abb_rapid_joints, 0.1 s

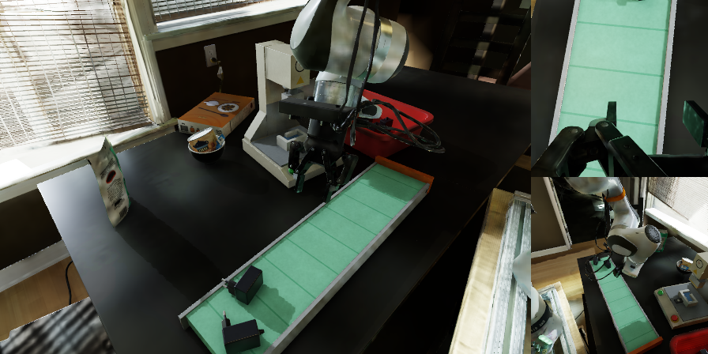R joints -2 11 1 -145 48 141 50, 421 68 136, -6 47 -88, 100 0 -7, 63. Camera 191 502 535, 51 -63 -59, -80 -60 -4
MoveAbsJ [-2.3,10.7,1.3,-145.1,47.7,141.0,49.9], vmax, fine, tool0;
g_MoveTo 62.7;

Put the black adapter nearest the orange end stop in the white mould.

MoveAbsJ [-2.9,20.3,7.4,-138.8,62.3,137.4,37.7], vmax, fine, tool0;
g_MoveTo 62.6;
